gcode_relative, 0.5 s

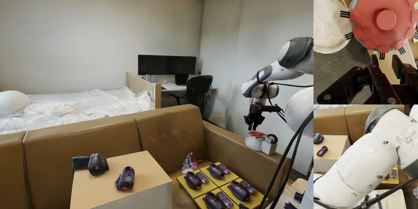R 445 -574 340, -2 7 -100, 45 89 6, 25. Camera 1 467 776, 81 -52 -28, -54 -84 0

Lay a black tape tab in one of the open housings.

G91 G1 X-0.4 Y-0.4 Z-7.6 A0.0 B0.0 C0.0 S25.1
